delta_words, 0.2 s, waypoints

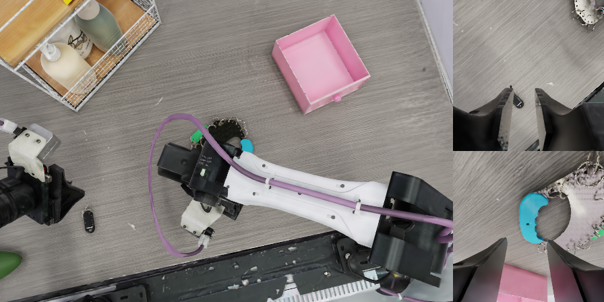R 14 700 86, 6 100 0, -88 5 48, 52. L -282 604 45, 41 77 48, 88 -20 -44, 25. Camera 764, 0 98 18, 100 0 0

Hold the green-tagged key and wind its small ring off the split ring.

R right 13 up 16 away 14 tipaway 1 ccw 1 tipleft 2 open 1 L right 1 down 1 near 1 tipaway 0 open 1
